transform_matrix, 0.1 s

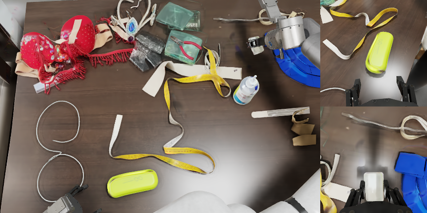R 460 -532 91, 39 -10 -92, -25 -97 0, 35. L 264 162 85, 7 -84 -53, -100 -9 0, 72. Camera 112 19 1125, 28 -15 -95, -48 -88 0
right matrix: 0.887 -0.254 0.386 0.460 -0.233 -0.967 -0.102 -0.532 0.399 0.001 -0.917 0.091; gripper: 0.035
left matrix: 0.044 -0.996 0.073 0.264 -0.530 -0.085 -0.844 0.162 0.847 -0.002 -0.531 0.085; gripper: 0.072

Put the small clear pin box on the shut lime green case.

right matrix: 0.885 -0.255 0.390 0.461 -0.233 -0.967 -0.103 -0.532 0.403 0.000 -0.915 0.094; gripper: 0.025
left matrix: 0.043 -0.996 0.072 0.264 -0.529 -0.084 -0.844 0.162 0.847 -0.002 -0.531 0.085
